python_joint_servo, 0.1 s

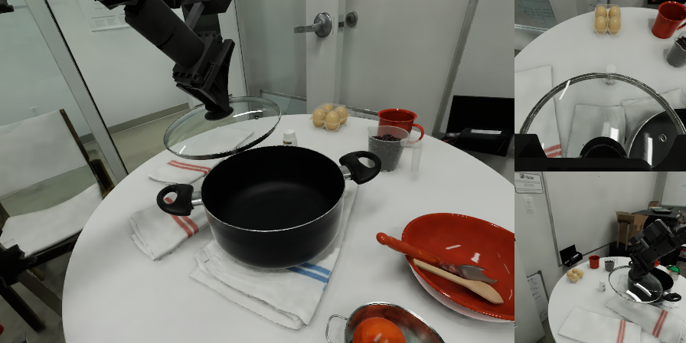R joints 7 138 112 -21 2 2, 588 73 203, 67 6 -74, 8 -100 0, 42. Camera 332 -357 356, 52 66 -54, 73 -67 -11
arm.servo_j([0.129, 2.414, 1.949, -0.375, 0.030, 0.037])
arm.gripper.move(0.042)

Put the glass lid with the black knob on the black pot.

arm.servo_j([0.043, 2.353, 1.836, -0.317, 0.041, 0.043])
arm.gripper.move(0.000)
